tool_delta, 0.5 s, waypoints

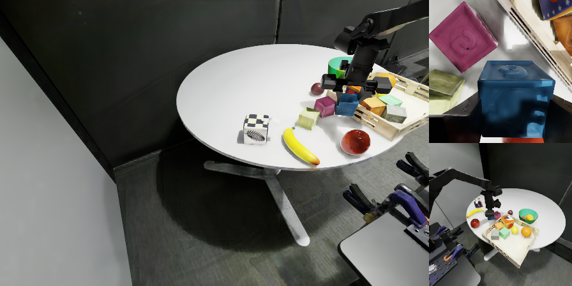R 404 442 592, 0 100 0, 94 0 -33, 41. Camera 527, -7 70 71, 99 10 0

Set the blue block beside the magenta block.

R501483524499500430459
